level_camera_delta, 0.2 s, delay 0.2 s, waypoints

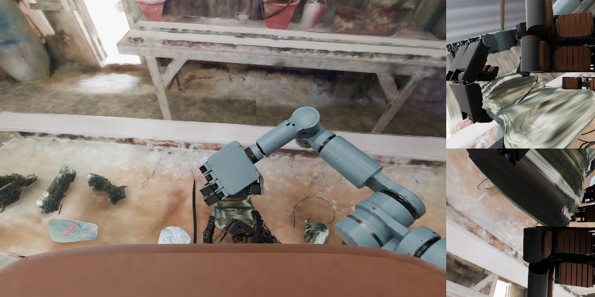R 10 539 311, 7 84 53, 98 -15 11, 61, tips -72 -69 111, -93 -150 119, -62 -146 116, -14 -82 62, 6 -92 53. L 31 579 242, -2 -28 96, 100 -2 1, 89, tips -79 60 117, -94 166 114, -64 164 113, -12 82 59, 8 92 52. Base. Head 0 50. Camera 679, 0 77 64, 100 0 0

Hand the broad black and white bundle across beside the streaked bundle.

R500500500501499499451t500500500i500500500m500500500r500500500l500500500 L500499500501501500459t499500500i499501500m500501500r500500499l500500499 B500500500 E500499
